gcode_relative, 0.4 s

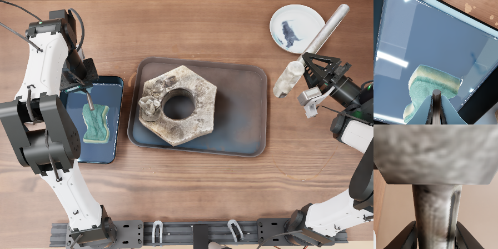R 407 -263 218, 71 70 1, -1 0 100, 31. L 389 314 95, -9 0 -100, 35 -94 -3, 7. Camera 28 40 913, 30 -1 -95, -2 -100 1

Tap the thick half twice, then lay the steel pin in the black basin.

T1 G91 G1 X0.2 Y-0.8 Z-0.4 A0.2 B0.4 C-0.2 S0.0
T2 G91 G1 X-12.1 Y37.5 Z-28.9 A0.5 B-1.1 C-14.5 S0.0
